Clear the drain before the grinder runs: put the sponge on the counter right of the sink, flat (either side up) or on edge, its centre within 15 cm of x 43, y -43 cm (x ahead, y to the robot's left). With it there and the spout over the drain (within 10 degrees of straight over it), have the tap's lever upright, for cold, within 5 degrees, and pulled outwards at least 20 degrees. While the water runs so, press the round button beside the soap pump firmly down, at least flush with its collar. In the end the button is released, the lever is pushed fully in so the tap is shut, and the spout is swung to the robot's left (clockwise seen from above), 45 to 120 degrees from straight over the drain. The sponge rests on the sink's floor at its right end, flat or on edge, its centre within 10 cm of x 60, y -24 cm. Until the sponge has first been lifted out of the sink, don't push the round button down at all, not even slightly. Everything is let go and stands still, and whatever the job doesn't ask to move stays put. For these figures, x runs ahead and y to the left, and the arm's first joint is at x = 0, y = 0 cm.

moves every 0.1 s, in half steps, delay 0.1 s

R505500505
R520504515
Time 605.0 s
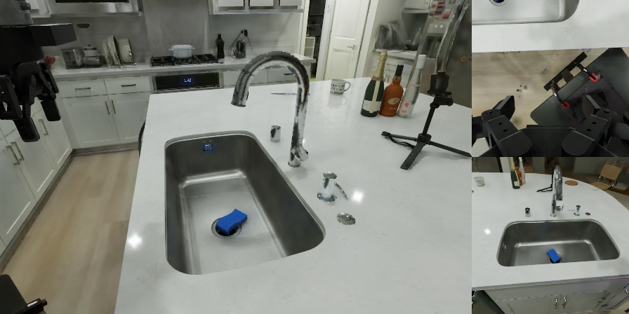C530 R415544352499600500521501402085

R544510532
R566518550500498500500
R587528569
R601542585500496498500
R615560599
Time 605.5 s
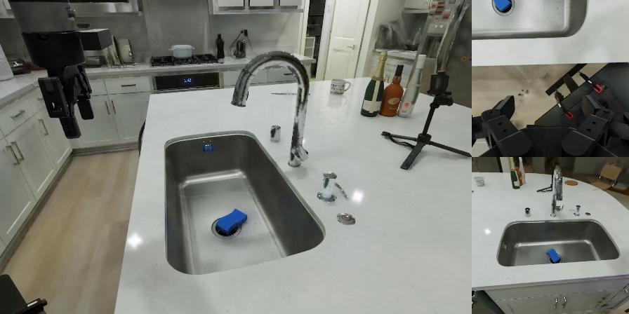C530 R431548364500600501523501403085

R622580610500494498500
R626604621
R624628626498494500500
R617652630498496500500
R607672628498494498500
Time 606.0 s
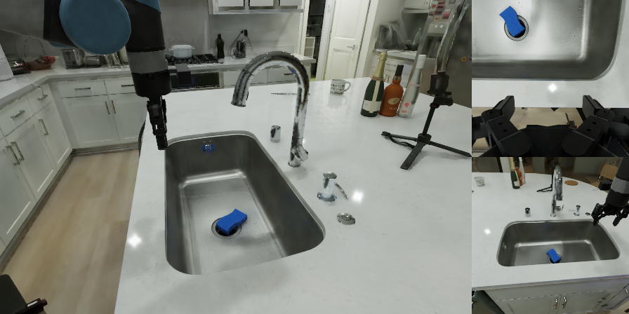C530 R460573392501600501526500404085

R594690624
R577704614500494498500
R559712601
R540712588500494500500
R526704576
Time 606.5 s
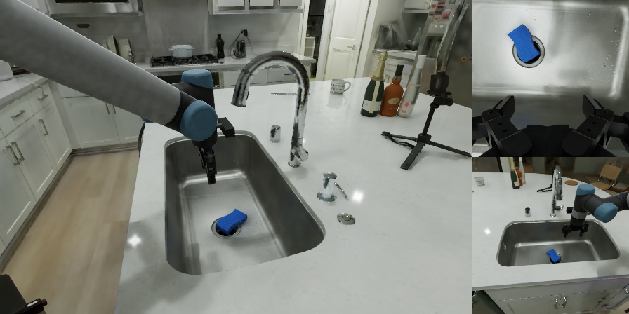C530 R478618418503600501530500405085

R511690562500496500500
R502672547
R493642533500496500500
R493608521
R492568511
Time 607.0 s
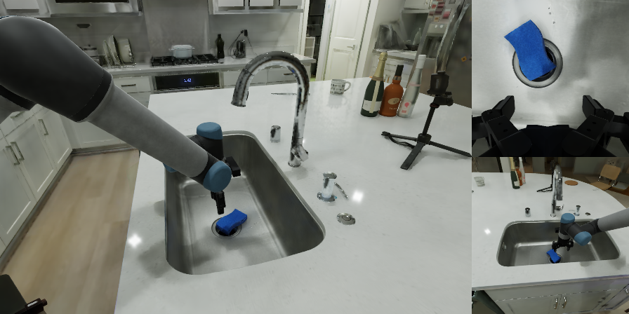C530 R479652428503600502532501405085

R494532503
R494510501
R496504499
R496504499
R498504500
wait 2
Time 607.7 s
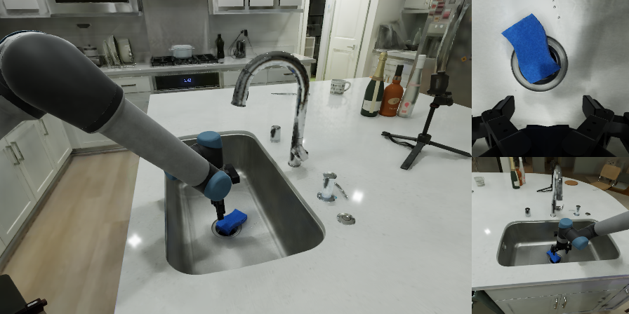C530 R479658429503600502533501405085

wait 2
R505508505500496498500
R512516512500494498500
R518522519500490498500
R518522519500490498500
R516520516501490496500
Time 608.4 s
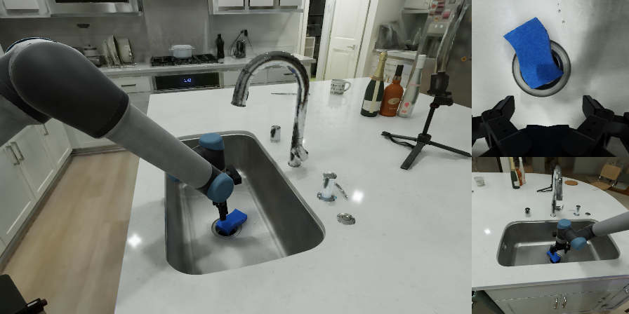C530 R481661431504600502536500407085

R516518516503492496500
R518518519502492498500
R520520519502490498500
R520520519500490498500
R520520519501490496500
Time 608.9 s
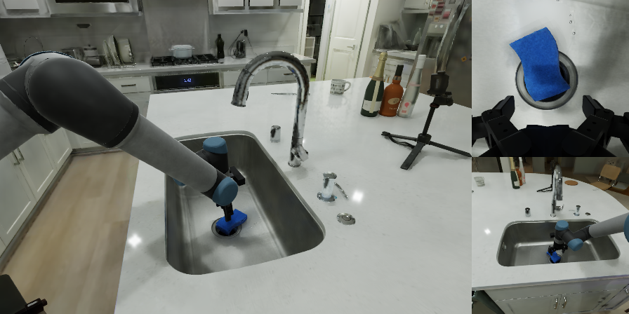C530 R484666435505600503543501410085

R520520519502490498500
R520522519502490498500
R514514512502494498500
R513516508500496498500
R509518507
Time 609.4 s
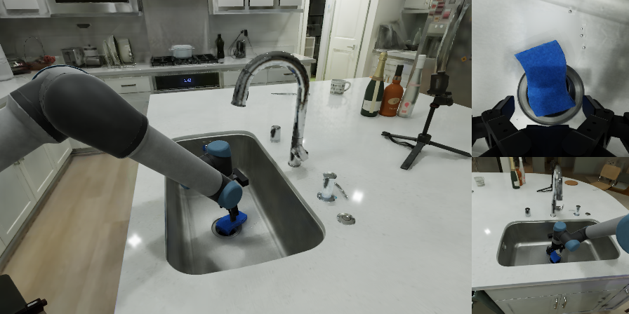C530 R488670439507600505549501413085

R511524510500496498500
R509522507500496498500
R509518507
R509516507500496500500
R509514505
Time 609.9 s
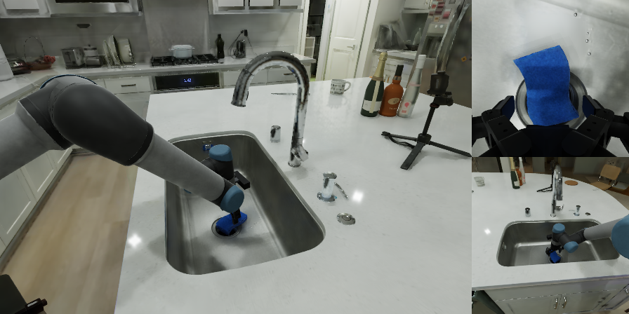C530 R490675441507600505551500414085

R507514505502496498500
R506508503
R504508501
R502510498
R504512499
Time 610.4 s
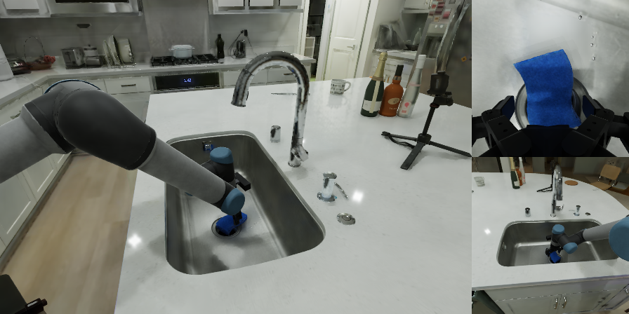C530 R490678441508600506552501415085

R504510501
R504508501
R504508501
R506506501
R506506501
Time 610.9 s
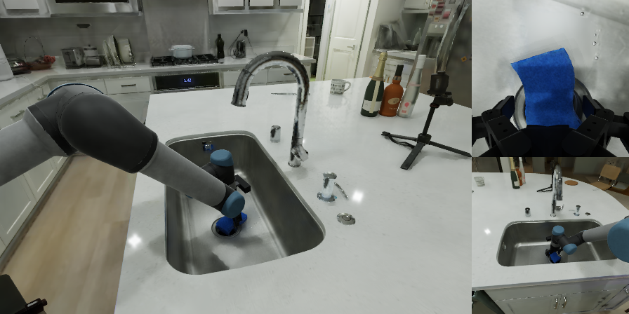C530 R490680442508600506552501415085

R504504501
R504504501
R504504501
R504506501
R504506499
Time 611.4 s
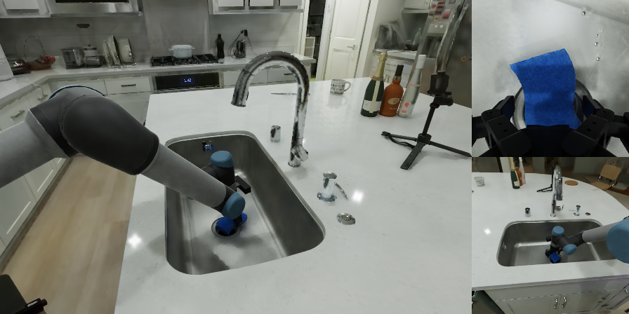C530 R491681442508600506552501415085

R504504501
R504504501
R504504501
R504506501
R504504501
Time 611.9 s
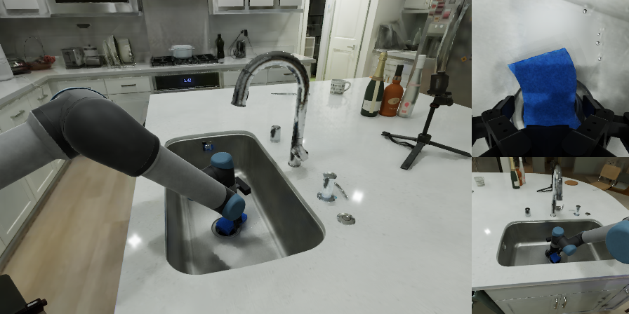C530 R491682442508600506552501415085

R504502501
R504500501
R504500501
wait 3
R502500498500500500460
R502500498500500500460
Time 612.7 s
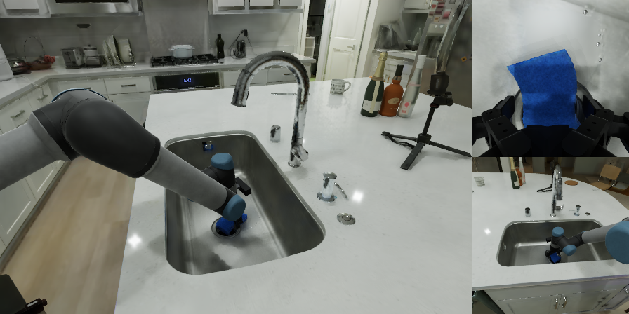C530 R491683442508599506552501415083

R502500500500500500460
R500500500500500500460
R500500500498500500460
R498500498498500502460
R498500500500500502460
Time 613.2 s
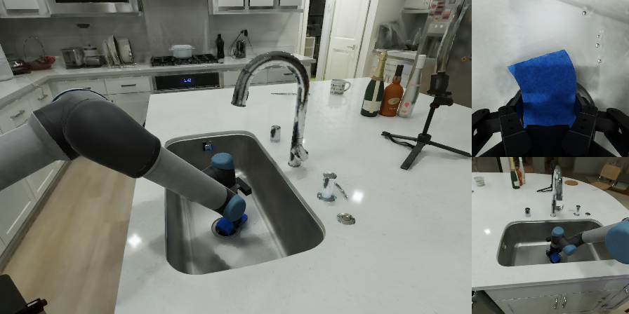C530 R491683442508600505552500415060

hold
hold
hold
hold
R498466498
R495432495
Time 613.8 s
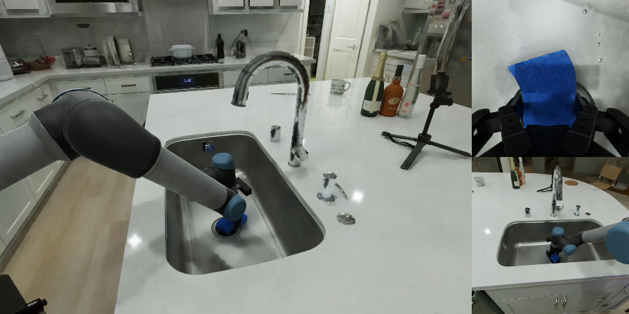C530 R491682442507600506552501415060

R497400475
R504390456500498500490
R512398427498496500490
R516410411
R520420400498496502490
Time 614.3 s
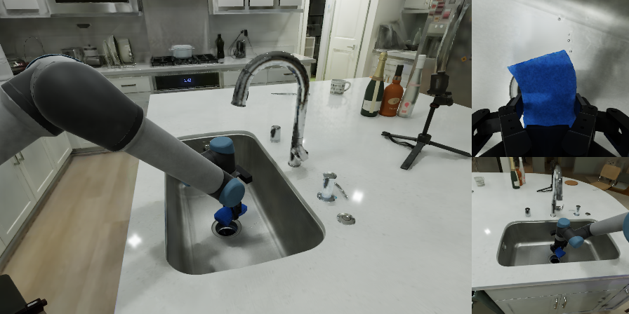C530 R491663432507600505554500416060

R522418398
R522418398500494502490
R520418398
R520418400500494502490
R520420400
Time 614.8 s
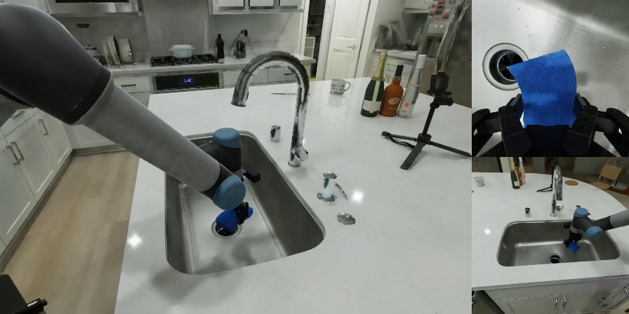C530 R495646408505600504557500418060

R520420398498496502490
R518420398498496502490
R518420398498494502490
R518420398
R518420398500496502490
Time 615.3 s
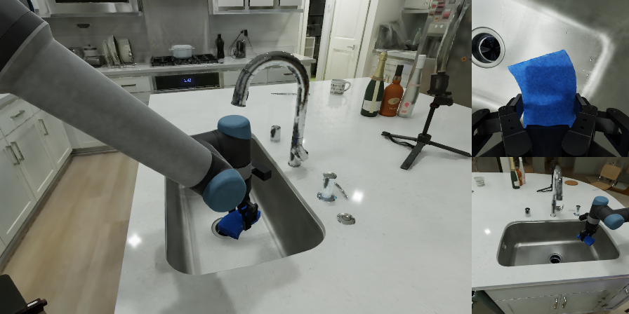C530 R499628385503600502560500420060

R518420398500496502490
R519422396498496502490
R519422396498496502490
R519422396498496502490
R518422398500494502490
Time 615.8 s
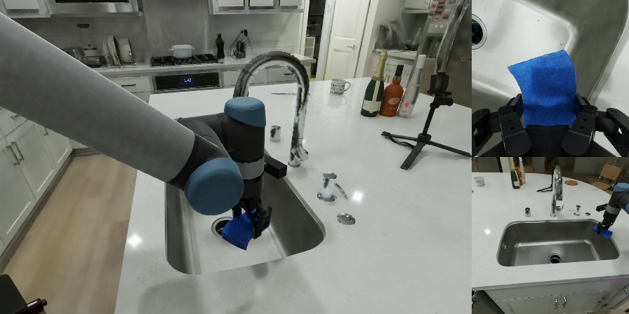C530 R504609359500600500563500422060

R513452423
R509480449
R506502469
R509500467
R509502467
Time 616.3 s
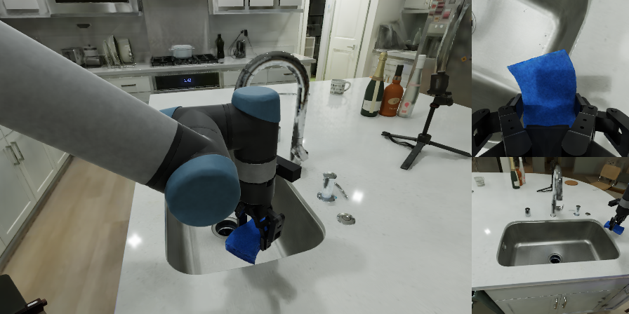C530 R506605346500600500564500423060

R509500467
R508500469
R506498475
R506504475
R508506475
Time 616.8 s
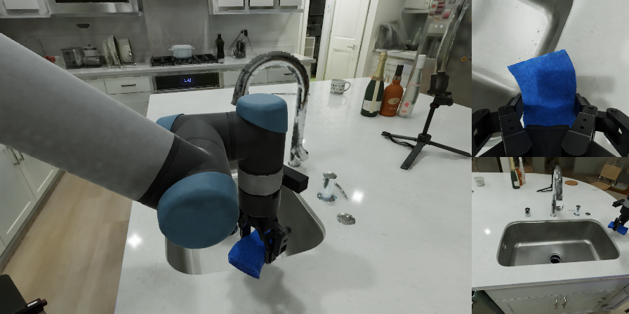C530 R508605340500600500564500423060

R508510471
R508512471
R506514469
R508514471
R506516471
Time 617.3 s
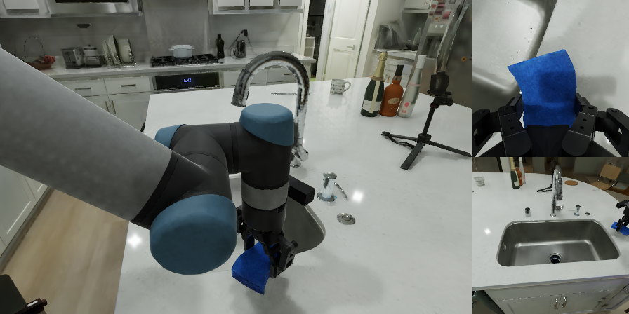C530 R510608333500600500564500423060

R506516475
R502510482
R502514488
R501518492
R501522490
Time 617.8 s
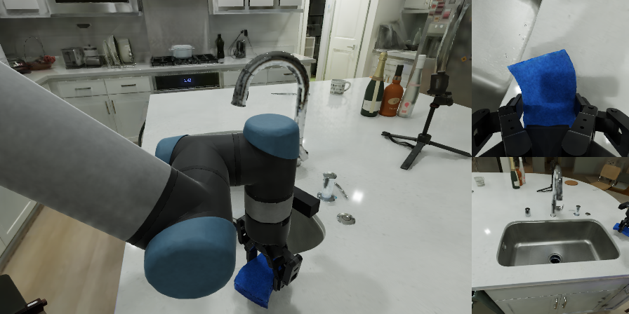C530 R510611329500600500564500423060

R501518492
R501518492
R501516494
R501516494
R501514494
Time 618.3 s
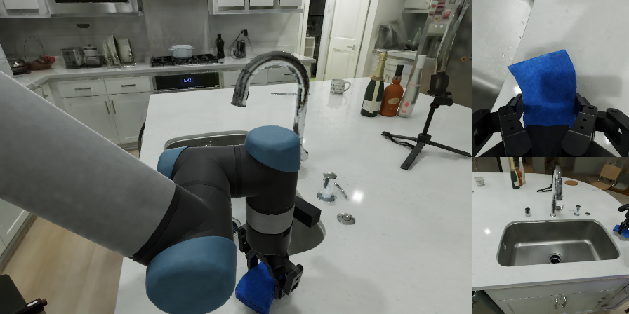C530 R511614328500600500564500423060

R501514494
R501512494
R501512496
R501510496
R499510496
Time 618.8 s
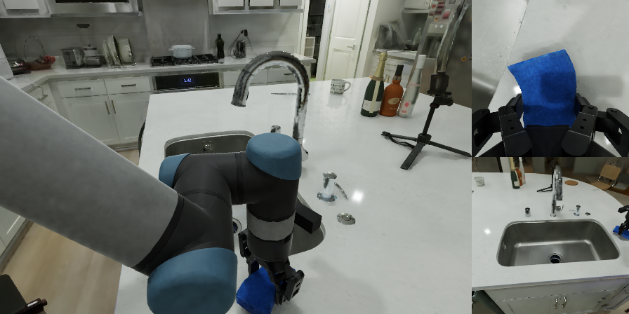C530 R511616327500600500564500423060

R499508496
R499508496
R500508498
R501508496
R500508498
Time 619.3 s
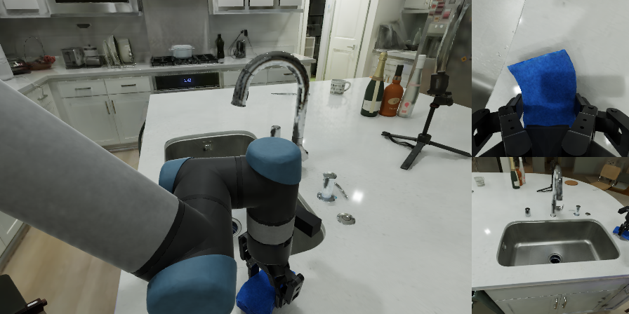C530 R511618326500600500564500423060

R501506496
R500508498
R500508498
R500508498
R498508498
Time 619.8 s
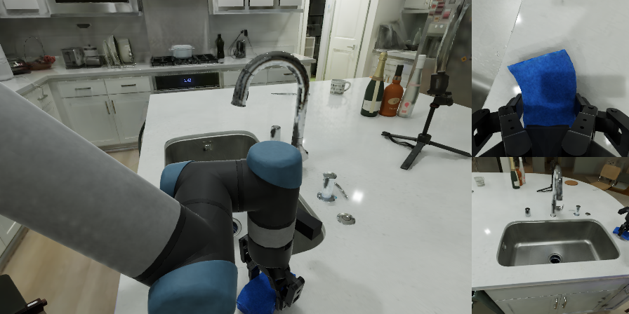C530 R511619326500600500564500423060

R499508496
R498506498
hold
hold
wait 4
R500500500500500500525
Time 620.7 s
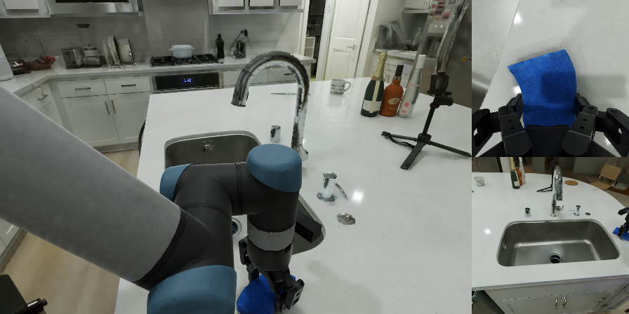C530 R511620325500600500564500423060

R500500500498500500525
R500500500498500500525
R500500500500500500518
R502500500500500500506
hold
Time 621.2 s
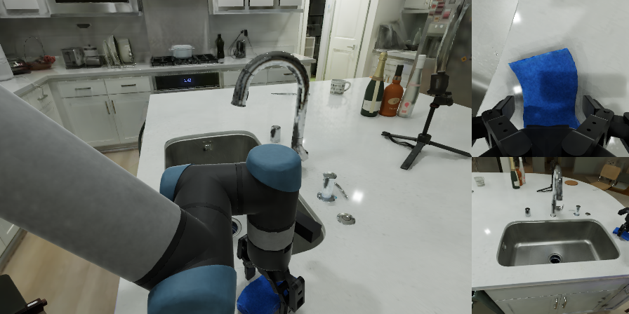C530 R511620325500600500564500423085

hold
hold
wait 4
R500460502
R500422502
R504400515500500500460
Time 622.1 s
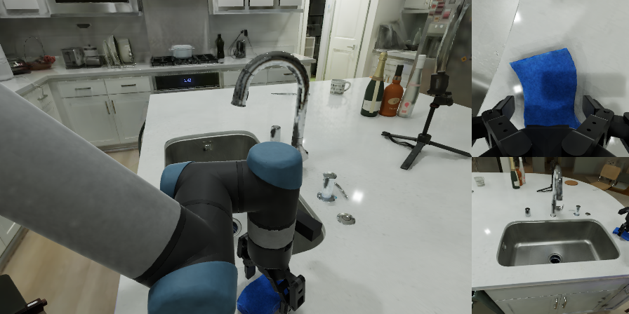C530 R511616325500600500564500423085

R508406527500500500460
R507440523500500500460
R503472510500500498460
R502496500500500498460
R502496500500500498460
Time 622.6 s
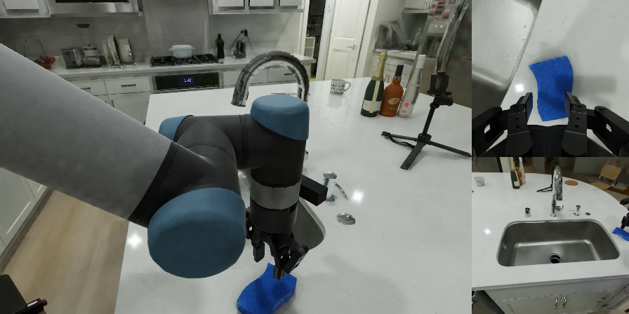C530 R512603329500600500564500423027

R500494500500500500473
R500496500500500500489
hold
hold
hold
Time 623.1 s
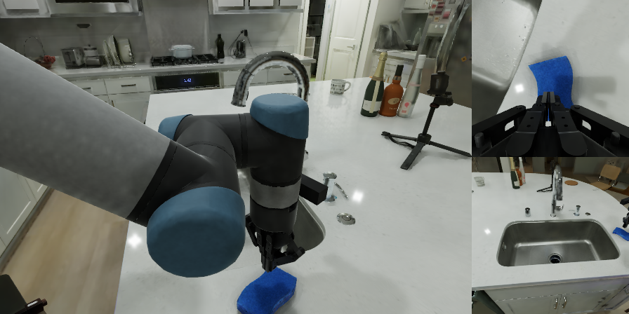C530 R512602329500600500564500423001

hold
R505498505500502498499
R519500523503506494499
R537500550506510489499
R556504578508516483499
R566504604513522480499
R573504629517526478499
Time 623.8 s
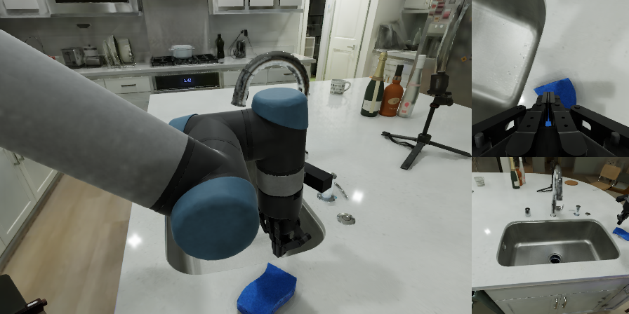C530 R521602341510599504556498417001

R574502652523528477499
R571502670527530478499
R562500680531530478499
R550498691535528481499
R533498695539526483499
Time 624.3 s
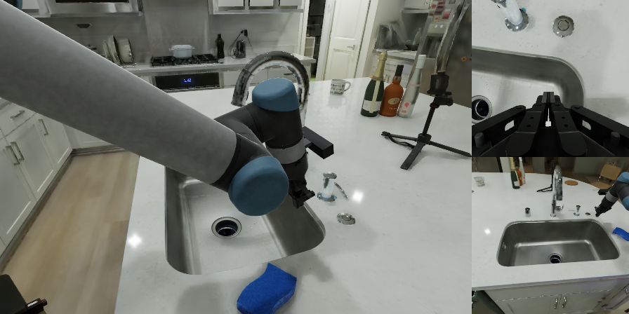C530 R536600375529594519537507408001

R520498691540524487499
R505498682540520491499
R495496667539518493499
R485498647535514497499
R483500621529510498499
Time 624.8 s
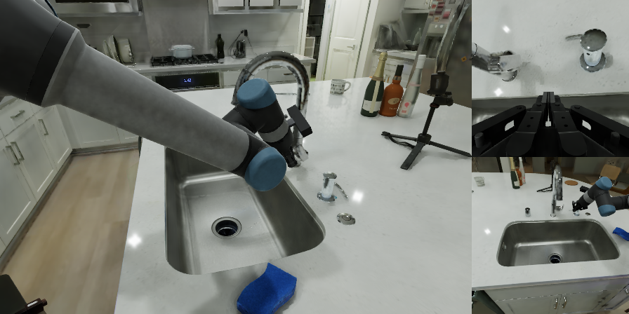C530 R538597420544579542522536409001

R483504591522506501499
R488506555514504502499
R493508523506502501499
R497508506
R498508502
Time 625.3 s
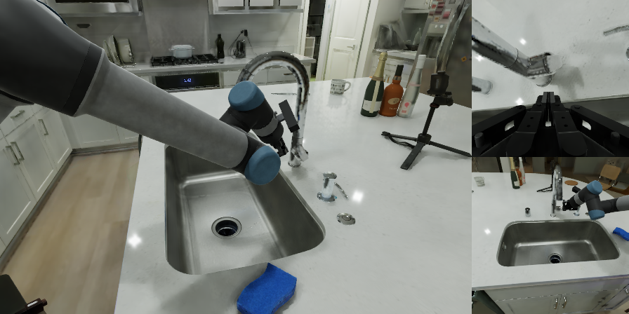C530 R536597433545574549520546413001

R498510502
R500510500
R500506500
hold
hold
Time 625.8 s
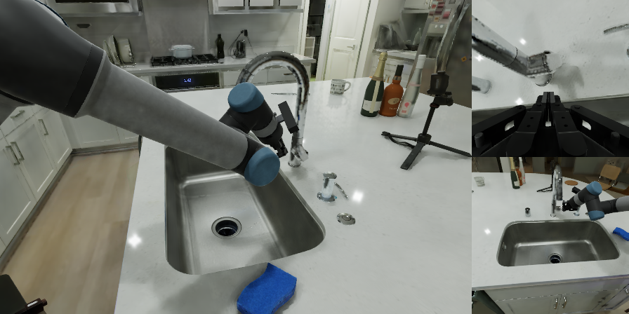C530 R536598433545575549519545413001

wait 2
R510500499
R520500499
R526500500
R524500499
R516500500
R514498500
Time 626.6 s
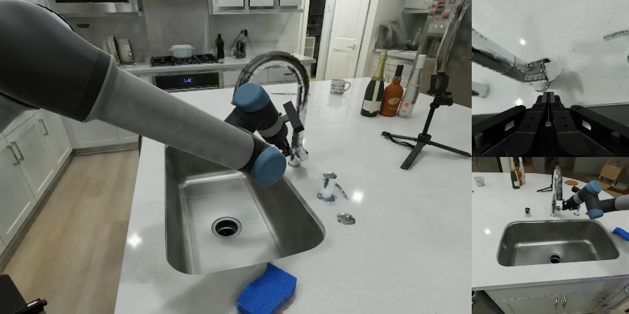C530 R540598433545575549519545413001

R514498500
R516496500
R516498500
R514496500
R514498500
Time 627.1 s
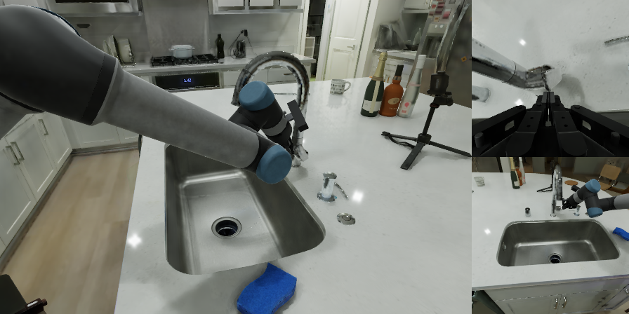C530 R543597434545575549519545413001

R512498500
R512498500
R510496497
R510496497
R510498497
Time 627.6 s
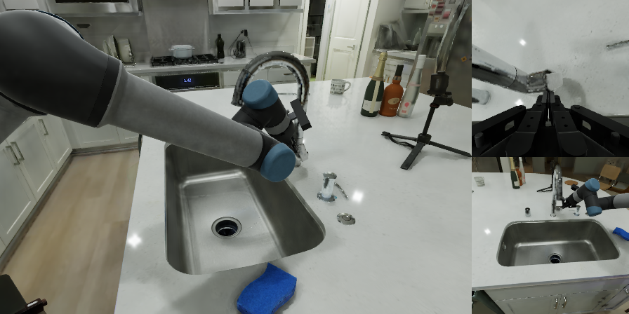C530 R544596434545575549520545413001

R510498497
R511498495
R511498495
R510498497
R508498497
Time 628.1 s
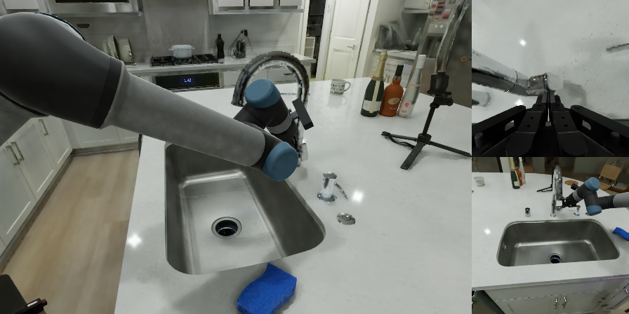C530 R546596435545575549520545413001

R508498497
R509498495
R508498497
R508498497
R508498497
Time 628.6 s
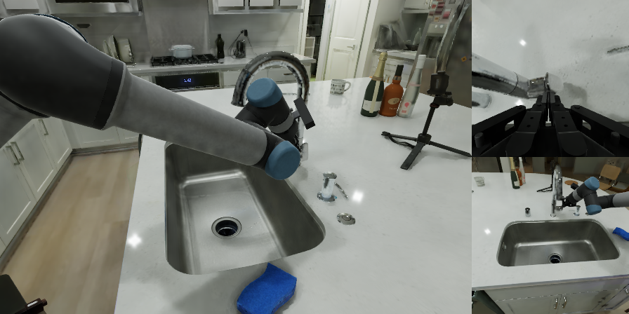C530 R547595435545575549520545413001

R508498497
R506498497
R506500497
R505500495
R505500495
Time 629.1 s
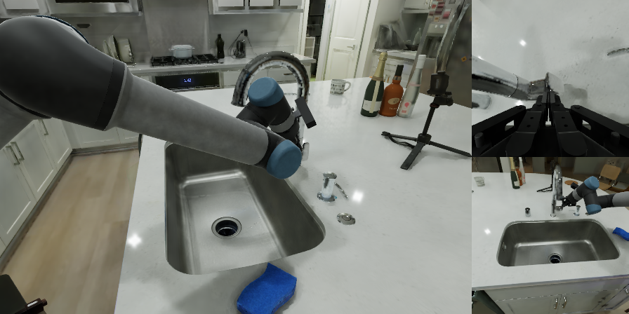C530 R548595435545575549520545413001

R503500494
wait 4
R493494507
R486488514
R488484525
R494482531
